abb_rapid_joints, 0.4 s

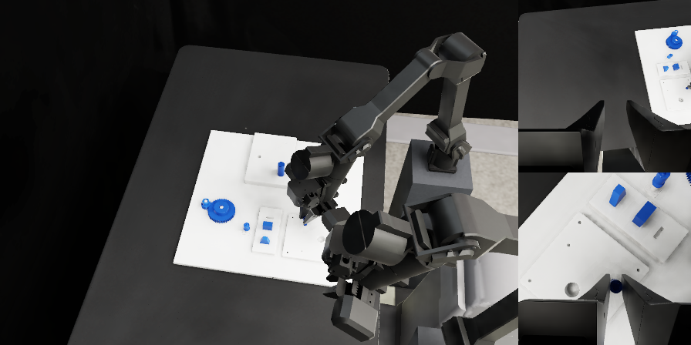R joints 37 101 63 -30 0 0, 313 -17 44, 31 23 -92, 59 -80 0, 9. L joints 11 69 89 -77 10 16, 265 270 294, 56 -7 -82, -14 -99 -1, 22. Camera 321 694 1096, 8 -61 -79, -99 -13 0
T_ROB_R: MoveAbsJ [36.8,100.5,62.9,-30.0,0.2,0.2], vmax, fine, tool0;
T_ROB_R: g_MoveTo 8.9;
T_ROB_L: MoveAbsJ [11.1,68.6,88.5,-76.8,10.4,16.2], vmax, fine, tool0;
T_ROB_L: g_MoveTo 21.7;

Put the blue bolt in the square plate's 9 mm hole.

T_ROB_R: MoveAbsJ [36.9,101.2,62.0,-28.4,0.5,0.4], vmax, fine, tool0;
T_ROB_R: g_MoveTo 3.5;
T_ROB_L: g_MoveTo 21.2;
